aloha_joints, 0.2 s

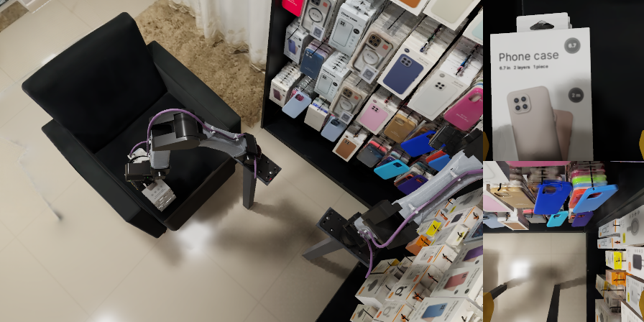R joints -13 78 98 -83 -5 -12, 279 -258 613, 47 -1 -88, 1 -100 2, 93. L joints 141 129 54 6 18 52, -270 496 193, -7 46 -89, 99 -6 -11, 93. Camera -346 -40 1473, 26 22 -94, 65 -76 0
[2.454, 2.254, 0.946, 0.104, 0.312, 0.913, 1.00, -0.227, 1.354, 1.709, -1.445, -0.091, -0.215, 1.00]

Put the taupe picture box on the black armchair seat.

[2.455, 2.285, 0.976, 0.114, 0.281, 0.909, 1.00, -0.227, 1.354, 1.709, -1.445, -0.091, -0.215, 1.00]
